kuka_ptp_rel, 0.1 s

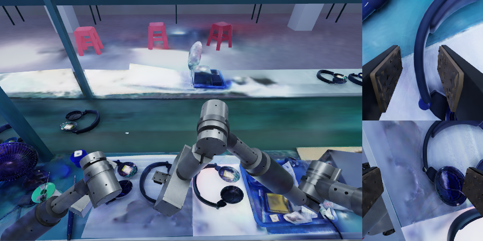R joints 145 -107 -118 -103 39 110 8, 310 51 119, 13 35 -93, 94 -33 1, 77. L joints 74 108 -48 -116 9 132 -122, 339 298 27, 13 35 -93, 93 -35 0, 33. Torso joints 142. Base. Camera 81 0 623, 74 0 -68, 0 -100 0

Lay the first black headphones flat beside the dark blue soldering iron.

R: GRIP(77.8)
L: GRIP(31.7)
